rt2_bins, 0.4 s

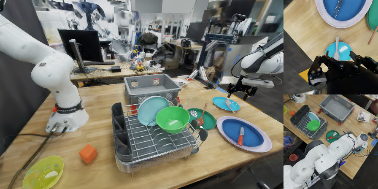R 600 -228 97, -1 0 -100, 54 84 0, 87. Camera 170 565 528, 81 -24 -54, -27 -96 2

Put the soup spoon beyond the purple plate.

0 134 127 101 128 127 131 150
